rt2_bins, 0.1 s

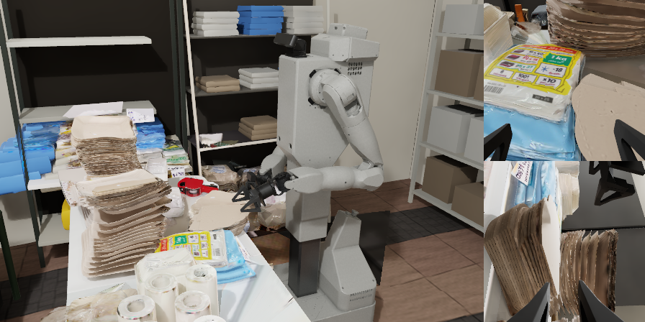R 326 20 125, 69 73 -1, 5 -4 100, 24. L 453 253 201, 94 2 -33, 2 -100 0, 89. Camera 971 1695 944, -32 -88 -34, -94 35 0

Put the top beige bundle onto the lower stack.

0 130 134 121 125 127 130 187 128 128 128 128 128 128 3
